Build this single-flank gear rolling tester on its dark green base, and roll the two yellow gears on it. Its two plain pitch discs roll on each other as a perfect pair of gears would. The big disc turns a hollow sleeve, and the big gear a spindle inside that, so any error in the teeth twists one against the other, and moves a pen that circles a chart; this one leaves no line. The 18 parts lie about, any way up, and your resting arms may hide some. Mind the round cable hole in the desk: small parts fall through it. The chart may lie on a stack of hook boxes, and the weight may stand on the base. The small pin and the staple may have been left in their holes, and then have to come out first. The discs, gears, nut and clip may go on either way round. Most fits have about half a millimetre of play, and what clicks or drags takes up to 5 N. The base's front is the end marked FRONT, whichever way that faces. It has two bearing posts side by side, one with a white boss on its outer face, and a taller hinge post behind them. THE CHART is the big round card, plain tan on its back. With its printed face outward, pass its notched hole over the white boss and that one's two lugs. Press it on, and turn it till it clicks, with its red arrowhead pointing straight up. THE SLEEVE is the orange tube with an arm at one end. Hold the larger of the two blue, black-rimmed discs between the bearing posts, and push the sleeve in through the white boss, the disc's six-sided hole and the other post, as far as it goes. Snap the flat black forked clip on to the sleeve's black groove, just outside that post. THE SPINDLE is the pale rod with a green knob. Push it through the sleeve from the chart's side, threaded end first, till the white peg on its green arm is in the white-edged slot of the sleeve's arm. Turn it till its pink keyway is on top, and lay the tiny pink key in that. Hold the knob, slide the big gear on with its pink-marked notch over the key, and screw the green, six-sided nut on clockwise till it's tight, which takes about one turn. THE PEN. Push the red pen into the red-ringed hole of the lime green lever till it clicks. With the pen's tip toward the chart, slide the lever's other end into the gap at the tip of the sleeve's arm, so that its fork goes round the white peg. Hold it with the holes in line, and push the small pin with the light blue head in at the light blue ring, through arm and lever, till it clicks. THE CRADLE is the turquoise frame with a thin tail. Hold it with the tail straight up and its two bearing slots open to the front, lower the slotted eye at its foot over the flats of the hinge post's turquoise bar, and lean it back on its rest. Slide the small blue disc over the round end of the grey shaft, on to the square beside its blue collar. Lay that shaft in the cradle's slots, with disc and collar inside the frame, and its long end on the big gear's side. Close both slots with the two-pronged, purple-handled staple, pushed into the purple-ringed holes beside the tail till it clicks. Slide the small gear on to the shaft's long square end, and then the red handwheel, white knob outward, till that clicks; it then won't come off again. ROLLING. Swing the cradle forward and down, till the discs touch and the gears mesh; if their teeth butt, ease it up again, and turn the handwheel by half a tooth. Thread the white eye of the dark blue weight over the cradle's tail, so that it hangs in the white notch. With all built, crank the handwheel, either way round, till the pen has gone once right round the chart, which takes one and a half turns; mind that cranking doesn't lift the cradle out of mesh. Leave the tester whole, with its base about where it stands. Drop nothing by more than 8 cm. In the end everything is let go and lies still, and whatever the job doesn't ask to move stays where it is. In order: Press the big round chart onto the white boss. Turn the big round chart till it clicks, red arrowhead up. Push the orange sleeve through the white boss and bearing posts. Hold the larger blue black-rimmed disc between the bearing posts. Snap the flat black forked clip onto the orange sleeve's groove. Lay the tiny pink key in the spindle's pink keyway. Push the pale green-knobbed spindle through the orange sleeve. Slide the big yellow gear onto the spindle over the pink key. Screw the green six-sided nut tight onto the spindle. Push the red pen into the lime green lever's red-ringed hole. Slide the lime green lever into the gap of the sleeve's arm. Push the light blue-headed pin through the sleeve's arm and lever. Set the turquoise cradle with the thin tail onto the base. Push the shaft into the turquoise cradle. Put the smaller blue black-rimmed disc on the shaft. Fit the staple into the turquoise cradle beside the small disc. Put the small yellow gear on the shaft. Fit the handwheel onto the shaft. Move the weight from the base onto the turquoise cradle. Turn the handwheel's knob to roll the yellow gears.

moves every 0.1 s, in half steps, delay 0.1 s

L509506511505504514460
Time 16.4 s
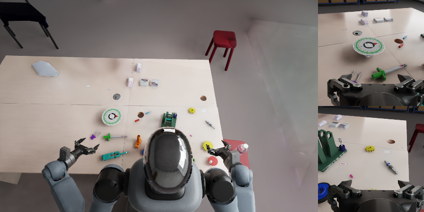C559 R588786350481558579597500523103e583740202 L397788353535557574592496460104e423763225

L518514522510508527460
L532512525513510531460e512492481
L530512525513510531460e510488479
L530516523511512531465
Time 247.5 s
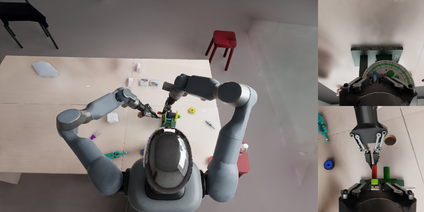C559 R508775395467594490520517596016e578651345 L500789394572568486521497598010e393705339

L508500497
L508500497
L508498499
L508498499
L508500497
L508500497
L508498499
L508498499
L508500497
L508500497
L508498499
L508498499
L508498497
R500500498 L504498498
R498500496 L502498498502502498491
L500498500
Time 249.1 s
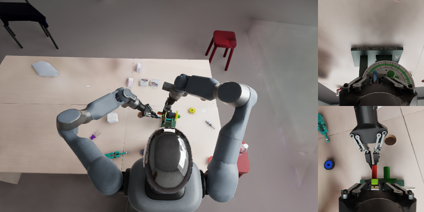C559 R508775394467594490520518596016e578651345 L500789394572569487521497598010e392705339

L496498500502500498491
L496500502
hold
hold
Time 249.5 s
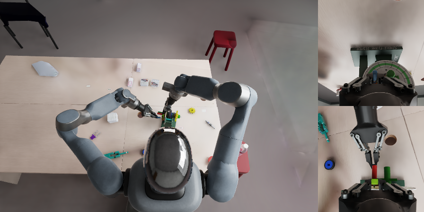C559 R508775394467594490520517596016e578651345 L500789394572568487521495598010e392705338

hold
L502498498
R500498498 L504496498
L502496498
L502498496
L502500498
L502502498
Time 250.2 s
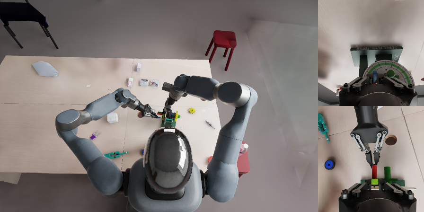C559 R508775394467594490520517596016e578651344 L500789394572568488521495598010e392705338

L502500500
L502500502
L504498500
L502496500
hold
L502498498
L504498498
L506498499
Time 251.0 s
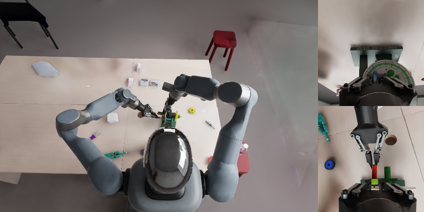C559 R508775394467594490520517596016e578651344 L500789394572568487521495598010e392705338

L506500499
L508500497
L508500499
L508498499
L506498499
L506498499
L506498499
L506498499
L506498499
L506498499
L506498499
L506498499
L506498499
L506498499
L506498499
L504498498
L500498500502500498491
L498498500
L496498500502500500491
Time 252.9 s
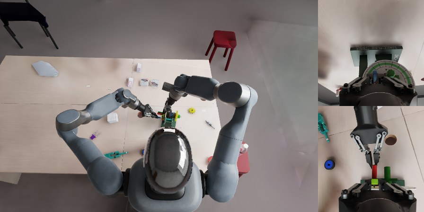C559 R508775394467594490520517596016e578651344 L500789394572568488521495598010e392705338

L496498500
hold
hold
hold
L498498498502500498491
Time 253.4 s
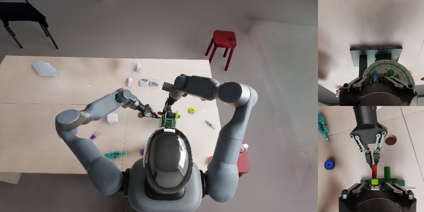C559 R508775394467594490520517596016e578651344 L500789394572568488521494598010e392705338

hold
L500502498
L502504498
hold
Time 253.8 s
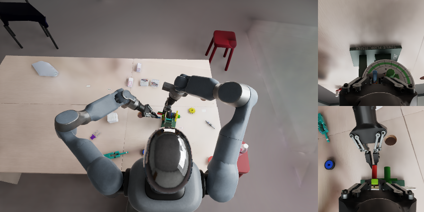C559 R508775394467594490520517596016e579651344 L500789394573568489521493597010e391705337

L502502502
hold
L502500502
L502498502
L502498500
L502498498
L502500496
L502500498
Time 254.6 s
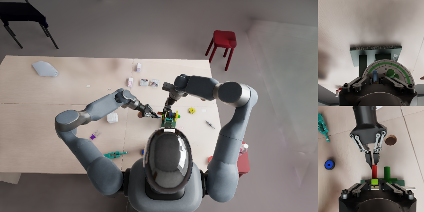C559 R508775394467594490520517596016e579651344 L500789394572568489521493598010e391705337

L504500498
L506500499
L508500499
L506500499
L506500499
L506500499
L506500499
L506500499
L504500500
L504500500
hold
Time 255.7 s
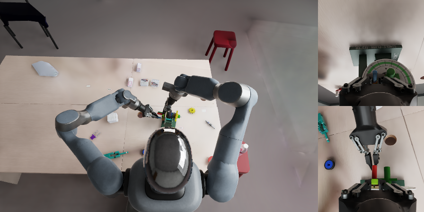C559 R508775394467594490520517596016e579651344 L501789394573568489521493597010e391705338

hold
hold
R500500500498500502514 L500500500
R500500500498500502507 L502500500
L504500498
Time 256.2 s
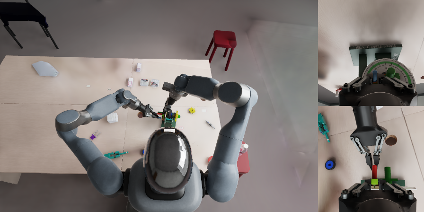C559 R508775394466594489520518596019e579651344 L502789394573568489521493597010e392705338

L506500499
L506500499
L508500497
L508500497500498502491
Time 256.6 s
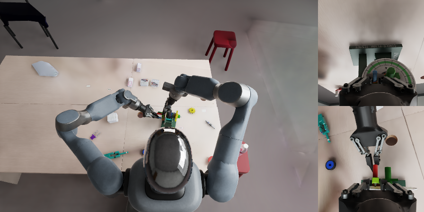C559 R508775394466594489520518596023e579651344 L502789393573568489521493598010e392705338

L510498497
L508498497
L506498497
L506498497
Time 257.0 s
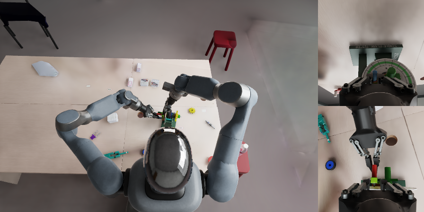C559 R508775394466593489520518596023e579651344 L503789393572569490520493598010e392705338

L504498498
L504498498
L504498498
L504498498
L504498498
L504498498
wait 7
R508474503 L502498498500502500514
R517448508 L502498498500502500507
R496452498509502507532 L480480502
R470474479515504515532 L449464511
R471492463505500513523 L459472512
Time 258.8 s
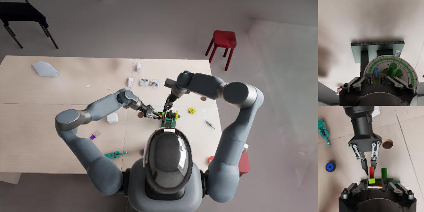C559 R508767395462592494521515597039e582648341 L502786392572568488522494597018e391704338

R465510461505498513507 L473466508498498496500
R451520465510500517500 L470450499495498491500
R445528449508500519500 L461442506497498492500
R449530447506500519500 L468438503497498490500
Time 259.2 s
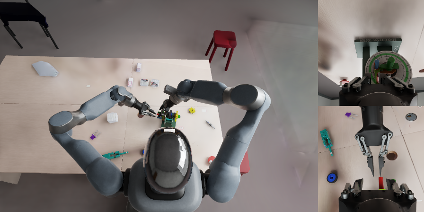C559 R499769389452588501520510597053e589649339 L496777392575565487521495598017e387701333

R450530449506500519500 L474436500497498490500
R450530451506500519500e531546513 L472434497495498487500
R465522461503500514500e525536510 L482454498497498492500e486504481
R467522463503498514500 L478458500497498494500
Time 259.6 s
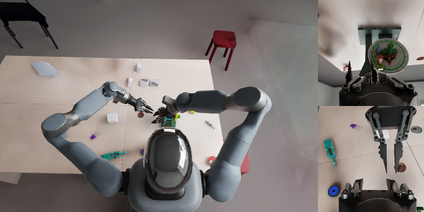C559 R490774382442581506520507598053e594655341 L493764391580558485521496598017e383699329

R459526464508500517500 L476444494495498489500
R456536452506500519500 L472436497495498487500
R470524459501498512500 L480458500497498492500
R471522463501498512500e511546515 L482458502497498492500
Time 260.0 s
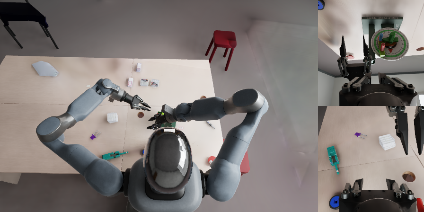C559 R483779376432573510519505598053e596663344 L489752389585551483520498598017e380699325

R461524466506498517500e508558519 L476444498495498489500
R457536448504496518500 L470432499495496487500
R469524463503496512500 L478456502497496492500
R469528463501496510500 L487488505
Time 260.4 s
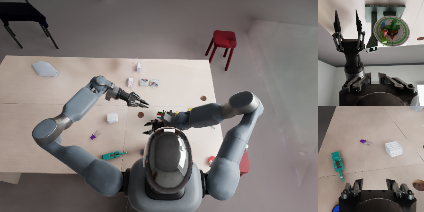C559 R475784368424564511517503599053e597675348 L486740388589542482520499598017e378698321

R460532460503494514500 L494502503
R454540450503492516500e488578521 L494504503
R456540456503492516500e488580517 L493504505
R454536458500490518500 L493504505
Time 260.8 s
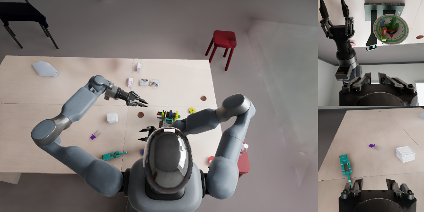C559 R467791360417555508512502599053e594686352 L485739388589542483519499598017e378698321

R453536462503490516500 L494502503
R453538464503488514500 L496502502
R451538461501486514500
R453538466501484514500e474578504
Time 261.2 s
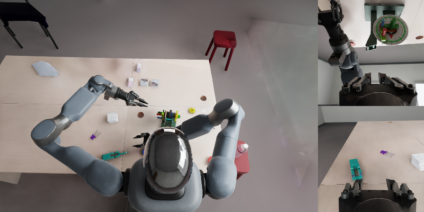C559 R458797352411545503504502600053e589699355 L485739388589542483519500598017e378698321

R449538467501484512500e476584498
R446538473501484512500
R448532473501484514500 Le502488502
R469524489501490508500e487556491 Le502486502
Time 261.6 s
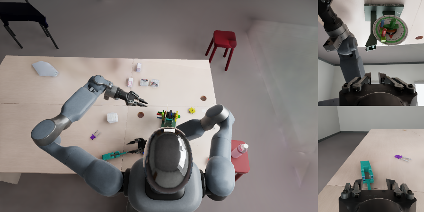C559 R448804344407536491491501600053e582714355 L485739388589542483519500598017e378698321

R476520494502492504500e497552486
R472516495499492506500
R473518491499492506500
R477514492501494506500e493542485
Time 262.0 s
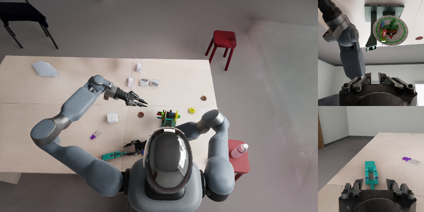C559 R441809341406530483482500598053e579725353 L484739388589542483519500598017e378697321

R482512494502496504500e504544482
R486510499500498502500
R490506501500496502500
R488504497e501526488
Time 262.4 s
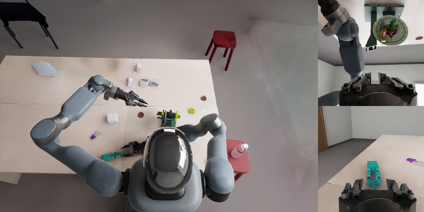C559 R438811339406528480479500598053e578732350 L484739388589542483519500598017e378697321

R488504497500498502500e503532484
R490504495500498504500
R490506499 Le502488502
R492504499 Le502488502
